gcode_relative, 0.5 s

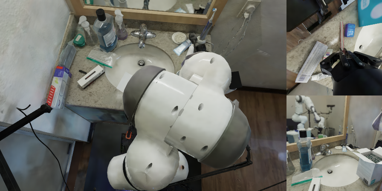R 374 -174 28, 15 32 -94, 53 77 35, 13. Camera 43 26 909, 33 1 -94, 8 -100 1

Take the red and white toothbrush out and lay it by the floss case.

G91 G1 X-0.2 Y-0.3 Z-0.7 A0.0 B0.0 C0.0 S31.8
